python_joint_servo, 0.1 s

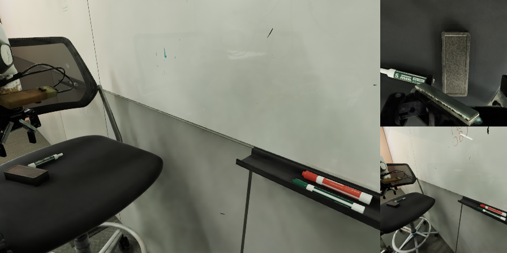R joints 27 26 18 -129 -17 154 -50, 362 383 -15, -1 -1 -100, -95 -32 2, 84. Camera 169 -377 305, 75 55 -38, 59 -81 0
arm.servo_j([0.474, 0.461, 0.309, -2.257, -0.299, 2.685, -0.874])
arm.gripper.move(0.084)

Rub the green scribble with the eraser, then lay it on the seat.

arm.servo_j([0.480, 0.487, 0.306, -2.226, -0.314, 2.685, -0.890])
